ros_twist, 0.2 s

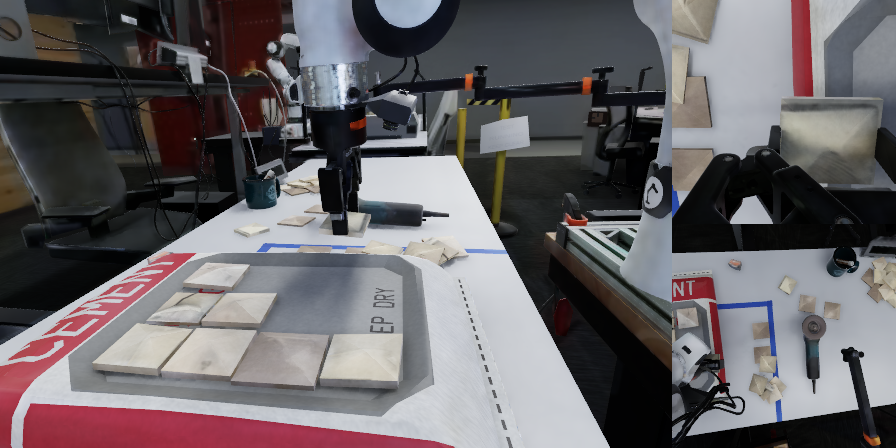R 420 -48 135, -1 -9 -100, 4 100 -9, 70. Camera 307 488 310, 22 -92 -31, -97 -22 -6

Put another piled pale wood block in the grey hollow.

twist: {linear: {x: 0.055, y: 0.270, z: -0.037}, angular: {x: 0.17, y: 0.13, z: 0.18}}
gripper: {position: 0.048}
